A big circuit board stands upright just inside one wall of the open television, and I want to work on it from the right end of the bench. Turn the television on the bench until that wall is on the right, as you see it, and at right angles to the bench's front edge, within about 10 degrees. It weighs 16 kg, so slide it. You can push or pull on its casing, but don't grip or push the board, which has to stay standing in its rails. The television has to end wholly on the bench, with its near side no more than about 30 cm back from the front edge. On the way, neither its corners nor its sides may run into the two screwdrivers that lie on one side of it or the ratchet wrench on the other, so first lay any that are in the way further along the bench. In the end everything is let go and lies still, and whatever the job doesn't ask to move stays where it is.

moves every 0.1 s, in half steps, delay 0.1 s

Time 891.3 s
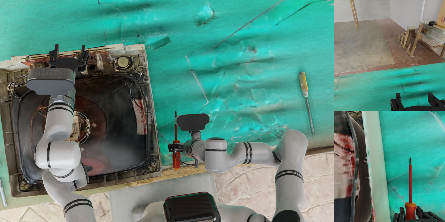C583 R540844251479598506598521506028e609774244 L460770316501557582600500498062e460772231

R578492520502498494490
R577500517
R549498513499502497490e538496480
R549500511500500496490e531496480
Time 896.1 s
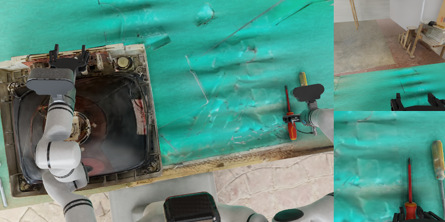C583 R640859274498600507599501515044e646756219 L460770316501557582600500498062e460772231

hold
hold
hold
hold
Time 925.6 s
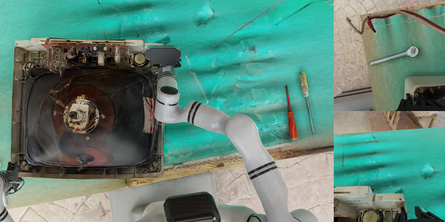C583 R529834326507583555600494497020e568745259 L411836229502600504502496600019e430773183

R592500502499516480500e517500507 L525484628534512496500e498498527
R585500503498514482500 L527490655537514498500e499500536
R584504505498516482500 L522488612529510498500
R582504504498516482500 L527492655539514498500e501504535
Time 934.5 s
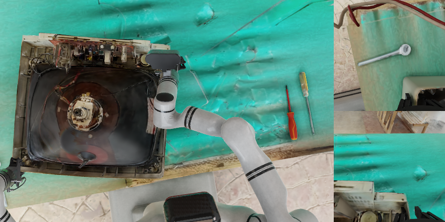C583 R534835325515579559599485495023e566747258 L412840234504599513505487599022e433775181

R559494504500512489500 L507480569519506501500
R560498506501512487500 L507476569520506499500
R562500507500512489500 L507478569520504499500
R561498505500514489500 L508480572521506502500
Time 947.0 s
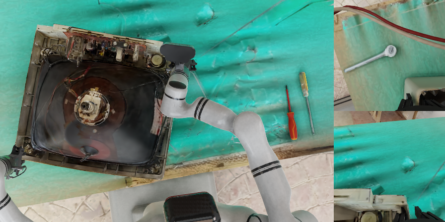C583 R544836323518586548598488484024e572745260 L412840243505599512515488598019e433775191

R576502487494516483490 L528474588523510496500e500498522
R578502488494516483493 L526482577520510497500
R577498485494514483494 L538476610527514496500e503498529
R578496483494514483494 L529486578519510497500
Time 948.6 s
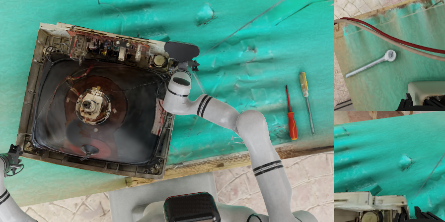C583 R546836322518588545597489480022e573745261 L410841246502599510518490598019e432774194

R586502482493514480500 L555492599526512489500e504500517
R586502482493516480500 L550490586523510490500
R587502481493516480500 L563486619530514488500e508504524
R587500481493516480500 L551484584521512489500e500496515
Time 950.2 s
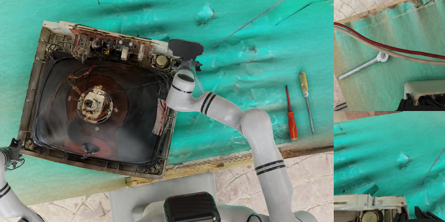C583 R548836321518589541597490478022e575744262 L411840248502600509521491597019e433774197

R588498474492514477500 L551482589525512491500
R588498474492514477500 L565488629533516487500e509502525
R578502477493514480500 L550494580521510489500e501498509
R578502477493512480500e504504500 L563496613529514488500e506500517
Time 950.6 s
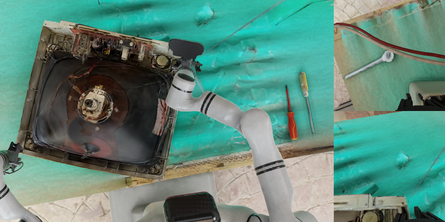C583 R548836321519589541597490477021e575744262 L411840248503600509522490597020e432773197

R564502480494510483500 L553498583521510489500e507504514
R557502482493510484500 L555496580521510489500e506504513
R550504483495508485500 L543500560516510493500
R543504485494508487500 L555502584521510489500e510506513
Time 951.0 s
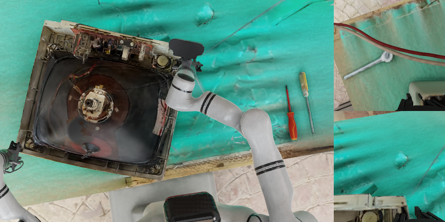C583 R548836321519589541597489477022e575744261 L411840249503599510522490597019e432773197

R540506486495506490500 L541500548513506490500e500500504
R540508486495506490500 L554502581521510489500e506504511
R541510488495506490500 L538502551514508493500
R541508488495508490500 L546502568519510490500e507506509
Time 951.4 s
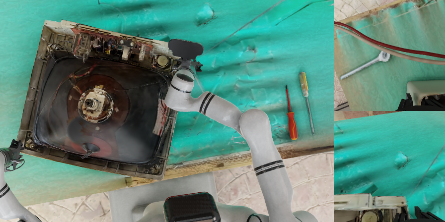C583 R548836321520589541597489477022e574744261 L411840249503600509522490597019e432773197

R540504486495508491500 L540498550514506491500e503502503
R500500500500500500500 L500500500500500500500
L500500500500500500500
R502500501 L516502526505502498500
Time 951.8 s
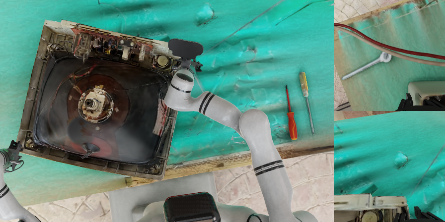C583 R548836321520589541597489477020e574744261 L410840247502600509521491597018e432773197

L513502516
L507502505
L507500505
L507500505
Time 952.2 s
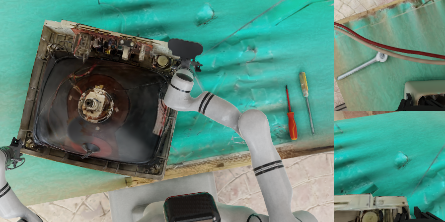C583 R548836321520589540597489477019e573745261 L411840249502600509521490597018e432774196

L507500505
L507500505
L507500505
L507500505
L507500505
R492500499504498495500 L500500496508500497500
R480502501509494493500 L494504489513500494500
R480500501510492491500 L493508491508498497500
R483498500510492491500 L497508492
R489500500510494491514 L498508499508498497500
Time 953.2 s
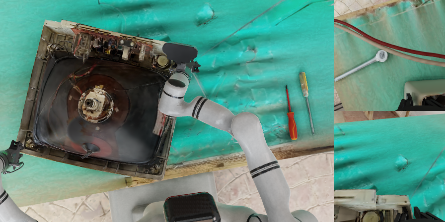C583 R547835322525585547596483478018e570746259 L411841248505599515521484596018e433775193

R489504500510492491500 L497508497513498494500
R513504499506498491494 L502504518512498496500
R536500495501504492487 L508496544512502498500
R541498495500506494492 L511488554513504499500
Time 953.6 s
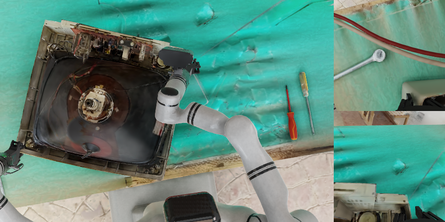C583 R548836321528581551596479480021e568747259 L411842249508598521520478596019e433776191

R555496492498510488500 L513478565518504498500
R559496491498510488500 L512472567520504499500
R564496491499512487495 L515472570522504498500
R563498493497512486505 L515468577524504499500e505502515
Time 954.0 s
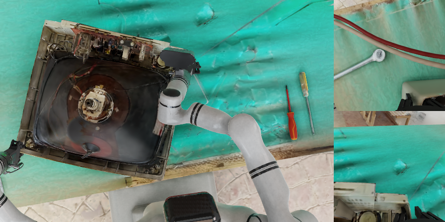C583 R549836321527581552596481480023e570747259 L411842249508598521520478596020e434776192

R563498493497512486500 L513472570522504500500
R558494490498512488500 L513476565520504499500
R555490487498512488500 L513474576522506500500e502498516
R558492489497512486500 L511476569519506501500
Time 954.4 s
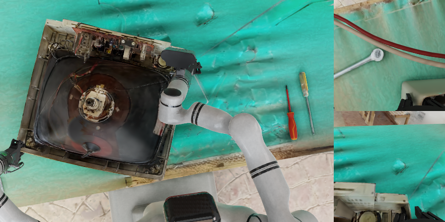C583 R550836321528581551596480479023e570746259 L411842251508597522520477595022e434776193

R554496493496510488500 L511480565518504498500
R552498495498510488500 L511482560518504498500
R551500496497512490500 L511478560517504500500
R552498495497512490500 L511472558517504500500
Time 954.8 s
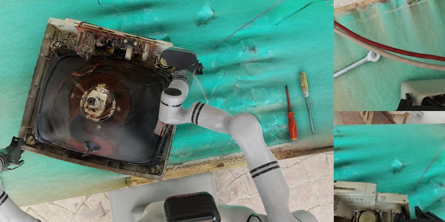C583 R551836320529582549595479478023e571746260 L412841252508597522521477595022e434776193

R551494490498510488500 L510466558517504500500
R552490488498510488500 L511466560518504498500
R553494491498512488500 L512472563518506498500
R552498495498512488500 L512474567520506499500e500496515
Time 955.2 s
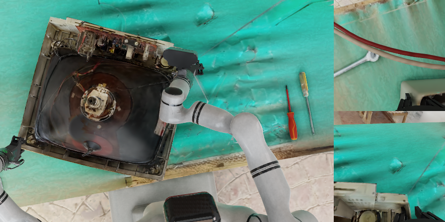C583 R551836320529582549595479478023e571746260 L412841252509597522522477595021e434776194

R553500495496510488500 L512476563517504500500
R554496493496510488500 L512476563518504498500
R554492489497512490500 L511476565520506499500
R553490486497512490500 L511474565520506499500
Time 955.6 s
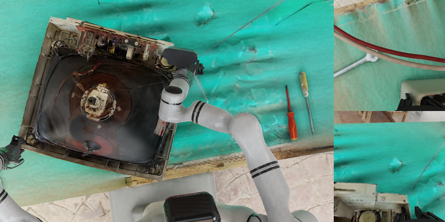C583 R552836320530583548595479477023e571746260 L412841253509597521522477595022e434775195

R554492489496510488500 L512474563518504498500
R552496493496510488500 L512472563518504498500
R554500493498512488500 L513472561517504500500
R552500493498512488500 L512476563517504500500
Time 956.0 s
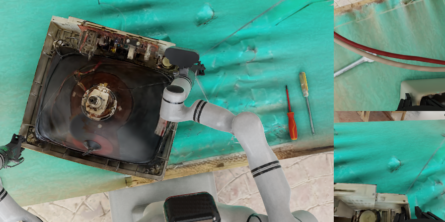C583 R553835319530583547595479476023e572745260 L412841254509597522523477595023e433775195

R551494490498510488500 L514480563518506498500
R550490487498510488500 L513480565520506499500
R552490488496510488500 L514474572522506498500e502498512
R554494489496510488500 L513474565520504499500
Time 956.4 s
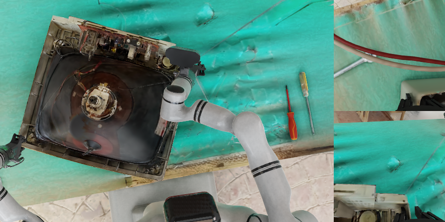C583 R553835319530583546595479476023e572745260 L412840254509597521524477594022e433775196

R551494490495512490500 L514474563518504498500
R549492489497512490500 L512474563518504498500
R551496490497510490500 L514474563518504498500
R552498493496508488500 L514476563518504498500
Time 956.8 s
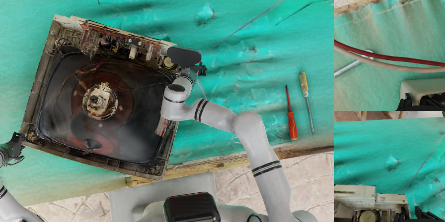C583 R554835318531584545594479474023e572745261 L413840255509597521524477594022e433775197

R550498494496510488500 L514478562518504498500
R550498492498510488500 L514478562518506498500
R558498490498512488500e508506501 L513474561518506498500
R553498491496510488500 L513470561518504498500
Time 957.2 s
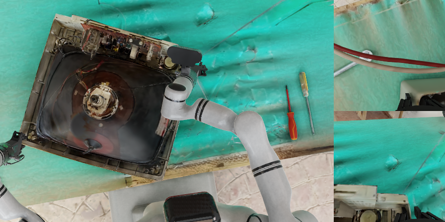C583 R554835318531584545594479475021e572745261 L413840256510597521525477594022e433774197

R554496489496512488500 L514468562520504499500
R553492486496512488500 L514472563520506499500
R552490484496512488500 L515476566520506499500
R552488484496510488500 L517474576522506500500e502498516
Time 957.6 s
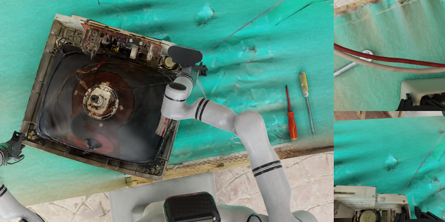C583 R554835318531584544594479474023e573745261 L413840256510597521525477594020e433774198

R553492485496510488500 L517476571520506499500
R553494486496512488500 L519472589524506499500e501496520
R561492481494512487500e514498503 L516474573520504499500
R557492482494510487500 L515468570522504498500
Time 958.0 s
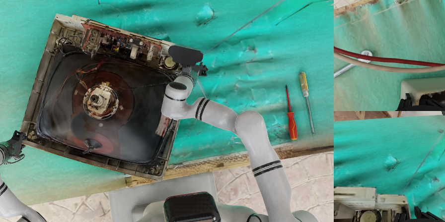C583 R554835319531585544594480473019e573745261 L413840256509598519526479594022e433774199

R566490474493512486500e517498505 L514468572522504498500
R559494480494512489500 L516470573522506498500
R562498479494512487500e512504503 L516472569520506497500
R557500482494512489500 L515472570520506497500
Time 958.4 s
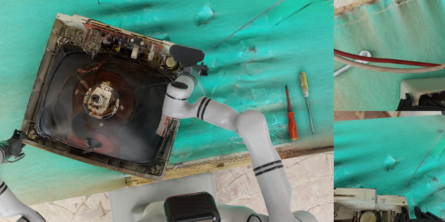C583 R556834318531585542594480472022e574744261 L413839257510597521527477594023e433774199

R553502485494510487500 L515476566520504499500
R551504486495510490500 L516476564520504499500
R550498483495510490500 L516472564520504499500
R549494480494510489500 L516470564518504498500
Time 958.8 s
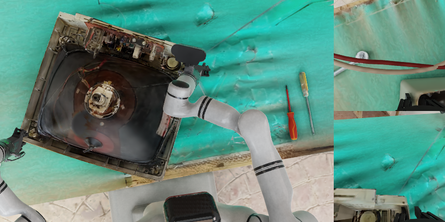C583 R556834318531585542594479472022e574744261 L414839258510597521528477593023e433773200

R550498481494512489500 L517474567518506498500
R549502485495510490500 L515478566518506498500
R551504486495510490500 L518478574520506497500e503496519
R551504486494510489500 L518480569520504497500
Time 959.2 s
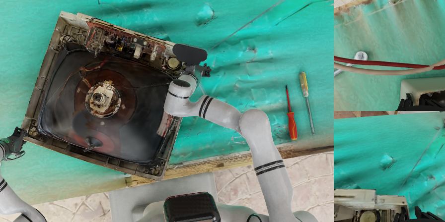C583 R557834317532586541593479471021e575744261 L414839259510597520529478593020e433773201

R557502482494510487500e508504501 L518482580522504498500e504498512
R552502482495510490500 L515480570520504499500
R552502482494510489500 L515476581522504498500e498494510
R541502484495508490500 L511478575522504500500e497494507
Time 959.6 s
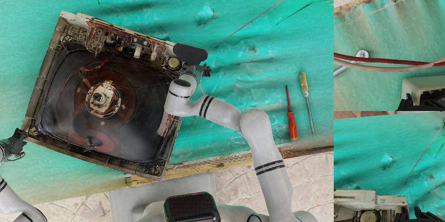C583 R557834317532586540593479471022e575744261 L415838258511597520529478593019e433773201

R530500484497508492500 L507480563519502501500e500498506
R523498485497506492500 L502486544513502501500
R520498487496504494500 L503490570521502502500e501498509
R520502488496502494500 L502494539513500501500e496496499
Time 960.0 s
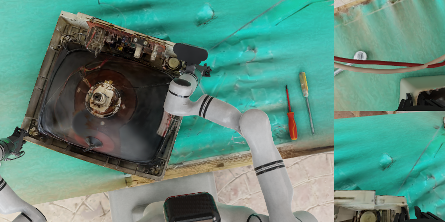C583 R557834317532586540593479470022e575744261 L415838257512598518530479593018e433773201

R516506491496502494500 L498496555516500502500
R513508494497502497500 L496496531510500502500
R507506494 L494496532510500502500
R503504493 L495494519506500502500
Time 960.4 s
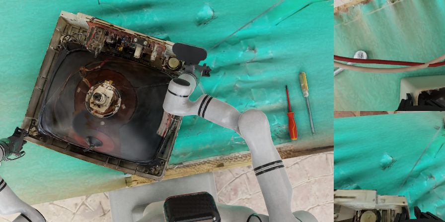C583 R557834317532586539593479470020e574744261 L414838259511597520529477593019e433773201

R505502493 L496492520506500502500
R506502491 L496490520507500503500
R506502491 L496490520507500503500
R507504494 L496492520506500500500
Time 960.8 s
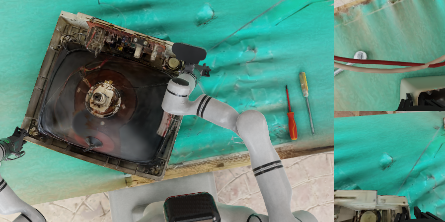C583 R557834317533586539593478470019e573744261 L414838259511597520529477593019e433773201

R500500500500500500500 L500500500500500500500
hold
hold
hold
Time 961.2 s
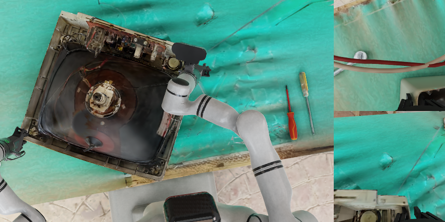C583 R557834317533586539593478470019e573744261 L414838259511597520529477593019e433773200

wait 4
L497500492
R502504501 L495504485498500499500
R503506503 L494518487496498500500
R502506501 L495530490
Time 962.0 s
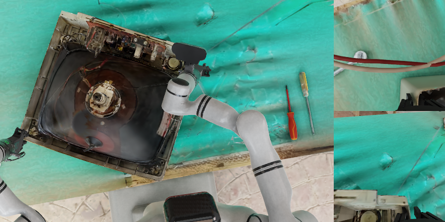C583 R557834317533586539593478470019e573744261 L414839258511597521529477593018e433773200

R516502498498502499500 L507520514502500501500
R530498495497504497500 L514504536507502498500
R545496490496508494500 L514492546510502497500
R556496488495510490500 L518480557516504498500
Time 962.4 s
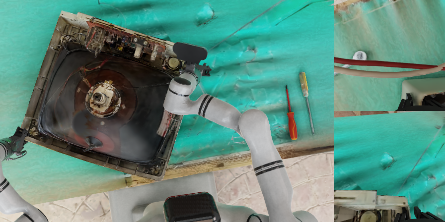C583 R557834317531587539593480471021e575744261 L414841259510597520529477593018e434774201

R559496487496510488500 L522482569517504496500e508500523
R563496486495510485500 L522480565517504496500
R562496486495510485500 L519476561519502497500
R559496487497512486500 L521474566519504497500e506500513
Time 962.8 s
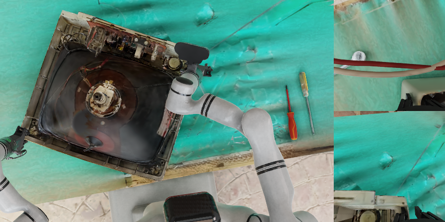C583 R558834317531587539593480471023e576744262 L415841259511597520529478593020e434774202

R560494485497512486500 L520476559516504498500
R557492486495510485500 L520480559516504498500
R553490486494510487500 L518482557516504498500
R553494486496510488500 L517480554516504498500
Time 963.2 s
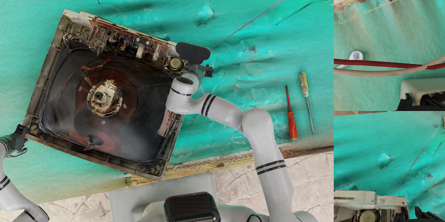C583 R559834316533587537593478469023e576744262 L415841261510597521529477593022e434774203

R554498489496510488500 L520480559517506496500e501496513
R556500490496510488500 L517480556514506497500
R556498488496510488500 L518480557516504498500
R557496486496512488500 L518476557517504496500
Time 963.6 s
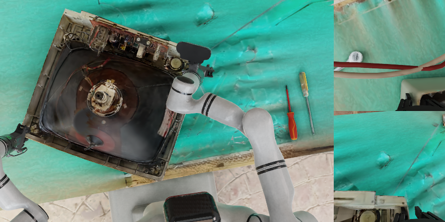C583 R559834316532587537593479469024e576744262 L415841261511597520530478593022e434773203

R556494483494512487500 L518474559517504496500
R556492483494510487500 L518478559516504498500
R557490482494510487500 L518476559518506498500
R555494485494510487500 L517476556516506498500
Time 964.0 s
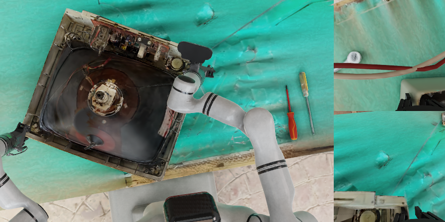C583 R560833316532588536592479468024e577743262 L416840262511597520531477592022e434773204

R555498487494512487500 L517476554516504498500
R556502488496510488500 L517480556516504498500
R555498485496510488500 L518482559516506498500
R554492483494510487500 L518480559516506498500
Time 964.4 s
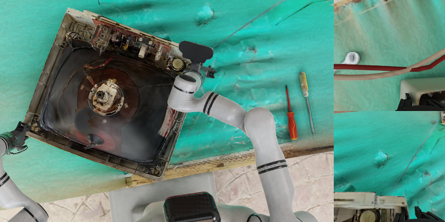C583 R561833315533588535592479467023e577743262 L416840263511597520532477592022e434773205

R552488482494510487500 L517474556516504498500
R552488482494510487500 L520472564517504496500e502494518
R554492483494510487500 L518474559517506496500
R553496485495510490500 L517480556516506498500
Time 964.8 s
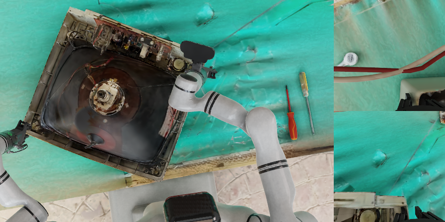C583 R562833315533588534592478466024e578743262 L416840264511597520532477592020e434772205

R555500487495510490500 L519478566517506496500e500494515
R556502488494510487490 L519480561516504498500
R557502486494510487490 L524478580520506497500e502492522
R556496483494510487495 L523480573519506497500e502492518
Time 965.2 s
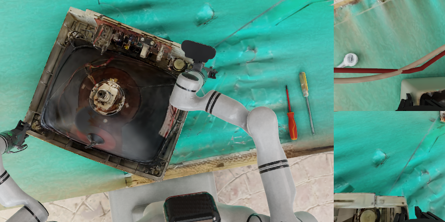C583 R561834315531589533592480466018e578743263 L416840264511597520533477592019e434772206

R563490477493512484500 L524478576519506497500e502492522
R567492477494512483500e508506501 L519476566516506498500
R561492477493510484500 L528478597523508496500e505490530
R558494478493510484495 L521480566517506496500
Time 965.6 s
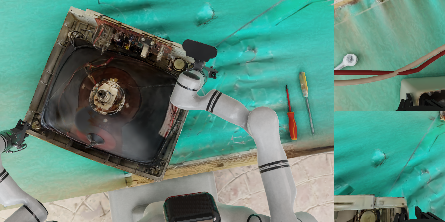C583 R562833315532589532591480465023e579743263 L415839262512598518533479592019e434772207

R558494478493510484495 L530480598523508496500e504490527
R560498479493510486495 L522482569516504498500
R560498479493510486505e510504502 L520478559517504496500
R557500482494510487500 L525480568519504497500e501494513
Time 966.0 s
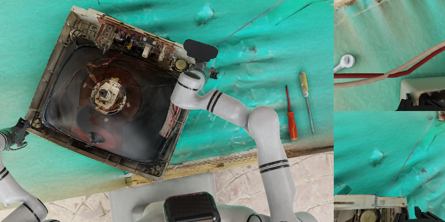C583 R563833314532589531591479464022e579743263 L416839266512597519535478591020e434771208

R557500480494510487500 L523482563519504497500e501496509
R556496479493510486500 L521478562519504495500
R556494477493512486500 L523478563519504495500
R557492475493512486500 L523472563519504497500
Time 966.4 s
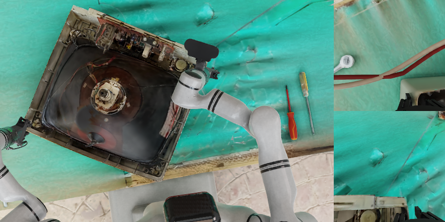C583 R564833314533590530591479463023e580743263 L417839266512597519536478591022e434770208

R554490476493510486500 L521472560517504496500
R553494480494510489500 L520474557517506496500
R552500484494510489500 L521476562517506496500e503494514
R554502483494510489500 L520478557514504497500
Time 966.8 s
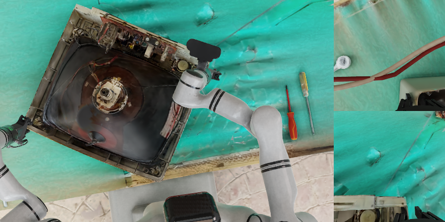C583 R565833313533590528590479462023e580743263 L417838268513597520537477590022e434770209

R550498481494508487500 L520478557517504496500
R550494481494508487500 L520478557517504496500
R551492479494510489500 L520476557517504496500
R554496478492510488500 L521474560519504497500
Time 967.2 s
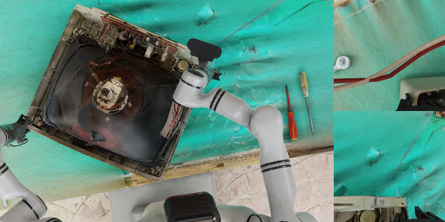C583 R566833312533590528590479462023e581743263 L417838269513597519537477590022e434769210

R550494481494510487500 L520474557517504496500
R550498483494508487500 L521474560517504496500e502494512
R552498482494508487500 L520476557516504498500
R552498482494508489500 L520476557517504496500
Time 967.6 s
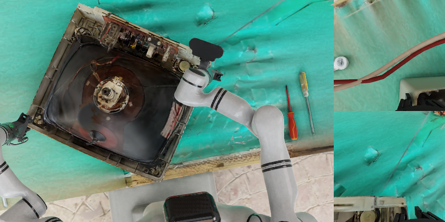C583 R566833312533591527590479461023e581743263 L418838269513597519538478590022e434769211

R553496480494510489500 L522474558517504496500
R553500480492510488500 L521478560517506496500
R550496481493510486500 L522478558517506496500
R549494480494508487500 L523476563519504497500e506496513
